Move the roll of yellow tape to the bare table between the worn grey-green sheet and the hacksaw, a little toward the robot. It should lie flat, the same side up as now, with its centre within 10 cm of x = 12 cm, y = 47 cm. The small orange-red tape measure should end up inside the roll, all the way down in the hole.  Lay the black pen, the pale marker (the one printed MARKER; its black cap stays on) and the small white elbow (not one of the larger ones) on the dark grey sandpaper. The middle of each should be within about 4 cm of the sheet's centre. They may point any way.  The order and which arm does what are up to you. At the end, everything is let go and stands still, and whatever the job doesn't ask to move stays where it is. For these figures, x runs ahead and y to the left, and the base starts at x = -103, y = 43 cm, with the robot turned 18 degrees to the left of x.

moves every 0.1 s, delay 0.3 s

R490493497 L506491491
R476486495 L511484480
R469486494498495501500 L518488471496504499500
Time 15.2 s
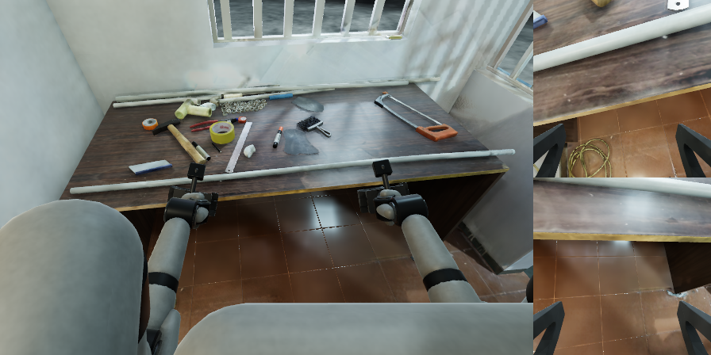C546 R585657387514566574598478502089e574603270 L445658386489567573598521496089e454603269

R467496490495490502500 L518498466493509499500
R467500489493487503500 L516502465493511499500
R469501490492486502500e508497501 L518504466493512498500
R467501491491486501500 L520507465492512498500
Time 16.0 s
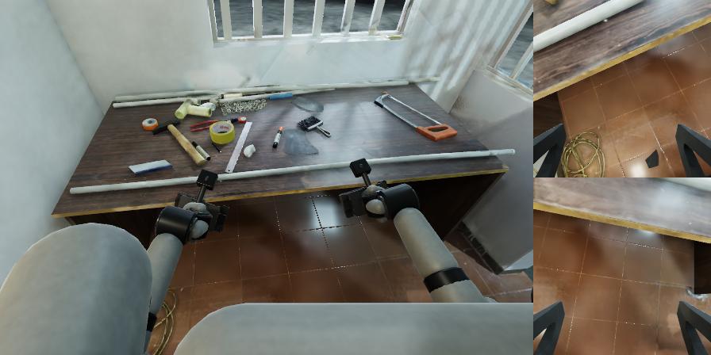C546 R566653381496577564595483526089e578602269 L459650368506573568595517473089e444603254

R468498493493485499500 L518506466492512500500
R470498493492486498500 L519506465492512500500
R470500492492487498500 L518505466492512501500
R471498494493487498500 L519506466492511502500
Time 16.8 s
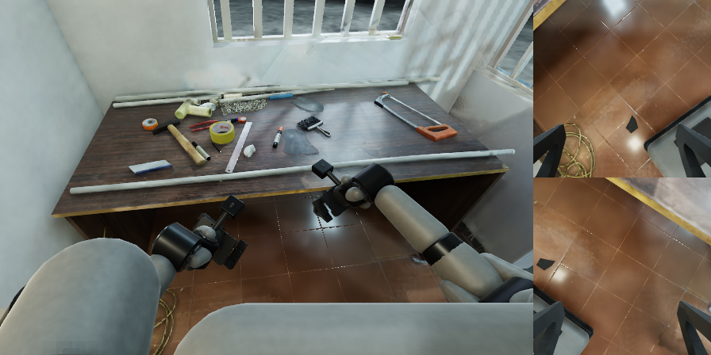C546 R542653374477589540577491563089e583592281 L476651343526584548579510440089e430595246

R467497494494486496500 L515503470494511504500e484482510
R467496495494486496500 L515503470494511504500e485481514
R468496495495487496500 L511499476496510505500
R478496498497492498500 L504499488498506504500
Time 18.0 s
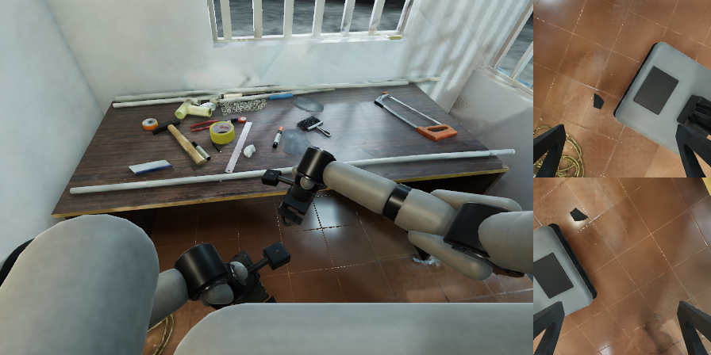C546 R517652367481598511544499590089e573576300 L495652312534592518550498413089e420581254

R488497499500496499500 L500501498e498490514
R489499498500496499500 L498501501501501503500
R489500497499496500500 L500500500501502503500
R489499497499496500500 L501501497500502502500
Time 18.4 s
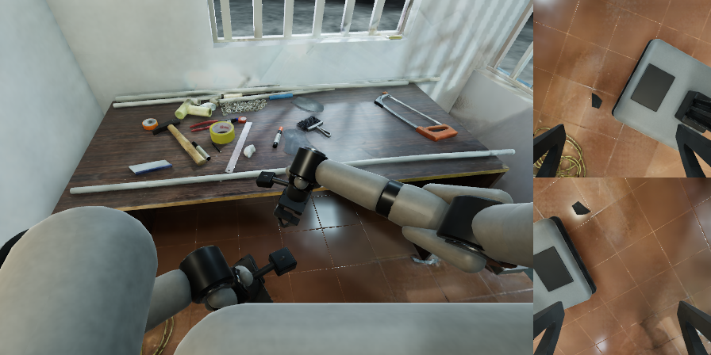C546 R514653366483598508540500592089e570575302 L498652308534593515546497411089e419580257

R492499499 L499501501e500496508
R493499499 L497502504e500496507
R494500499 L496501506
R495500499 L498501505
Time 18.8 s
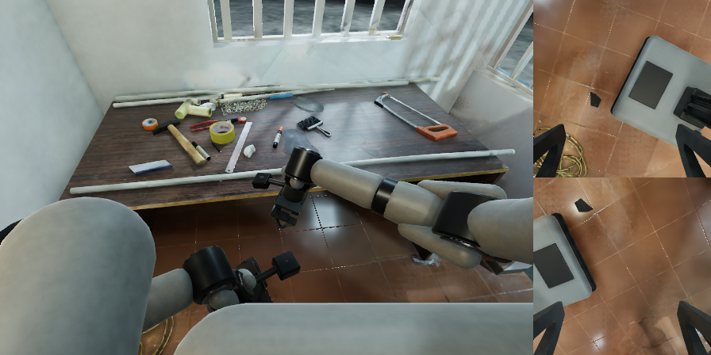C546 R512653366484599506537500593089e569574303 L499652306533593513543497410089e419578259

R495500499 L498501504
R495500499 L497501504
R496500499 L498501503
hold
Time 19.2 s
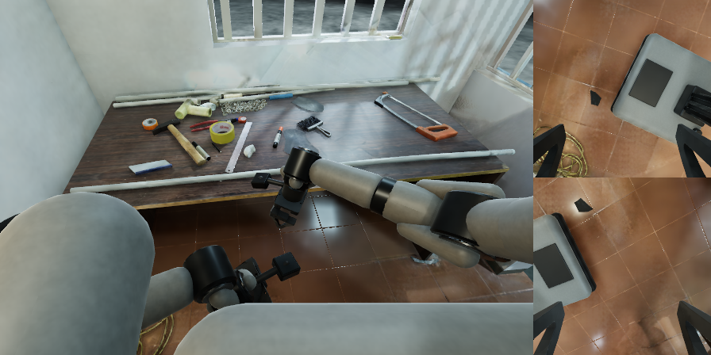C546 R512653366484599506537500593089e568573303 L498652306532594513543498410089e419577260

hold
hold
hold
B505500501
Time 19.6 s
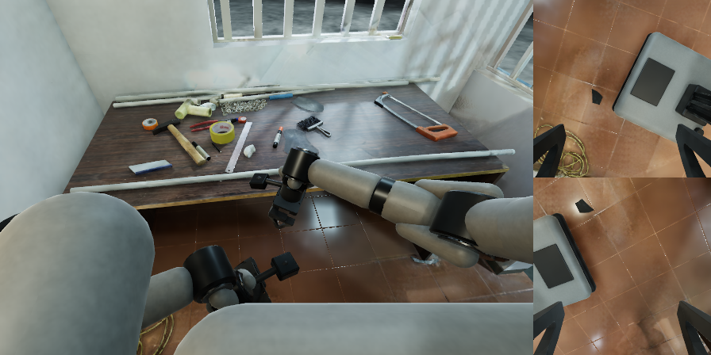C546 R511653365484599506536500593089e568573303 L498652307531594514544498410089e419577261

B510499502
B515498503
B518498504
B519497504
B519497505
B519496504
B519496504
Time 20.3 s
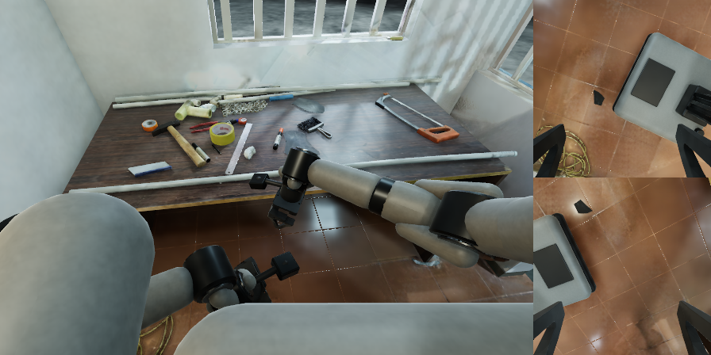C546 R513651364484599506534500594089e571572303 L501651306531594514545498411089e423575258

B519496504
B519496505
B519496505
B519496504
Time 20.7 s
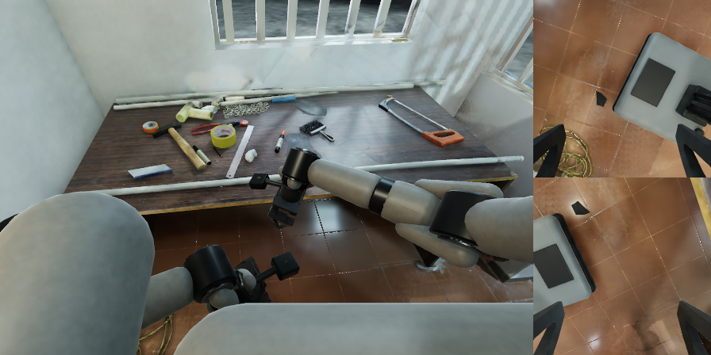C546 R509652362484599506535500594089e567573300 L497652303531594514545498411089e419576256

B519496504
B519497504
B519497504
B519497505
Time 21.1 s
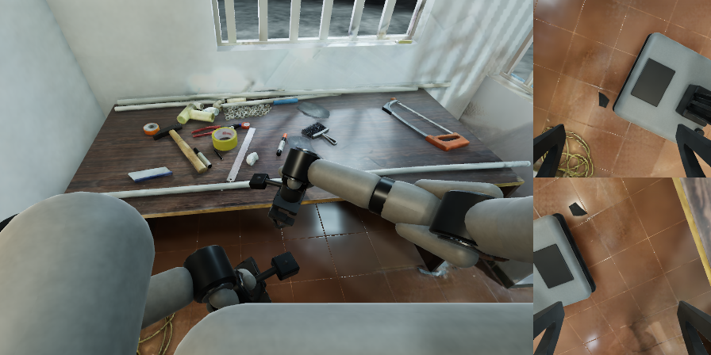C546 R510651366484599506535500594089e568572304 L498651307531594514545498411089e420575260

B519496505
B519496504
B519496504
B519496504
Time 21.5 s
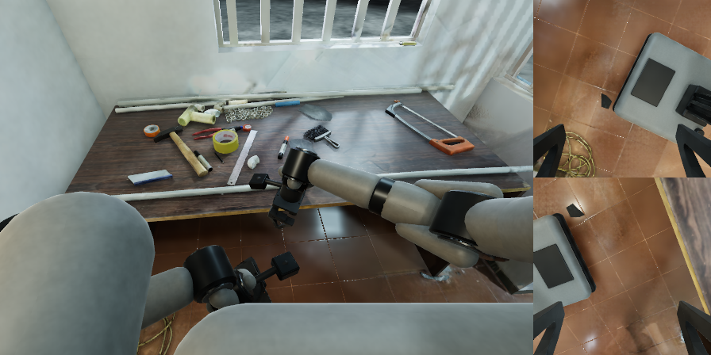C546 R509650361484599506535500594089e567571299 L497650302531594514545498410089e419575255

B519496504
B519496505
B519496505
B519496504
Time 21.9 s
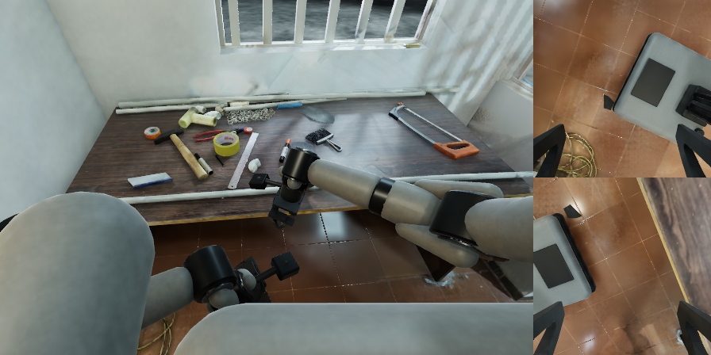C545 R512650364484599506534500594089e570571302 L500650305531594514545498411089e422574258

B519496504
B519496504
B519497505
B519497505
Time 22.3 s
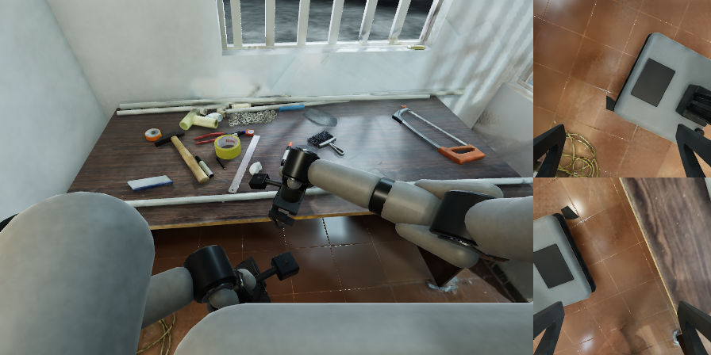C545 R509652363484599506535500594089e567573301 L497652305531594514544498410089e419576257

B519497504
B519496504
B519496504
B519496504
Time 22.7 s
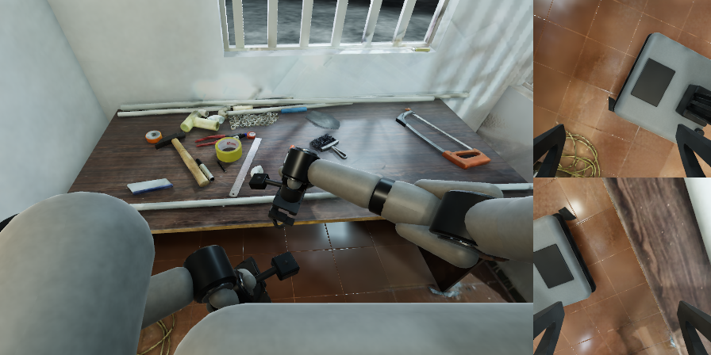C546 R512650362484599506536500593089e569571300 L499650303532594514544498410089e420574257

B519496505
B519496505
B519496505
B519496504
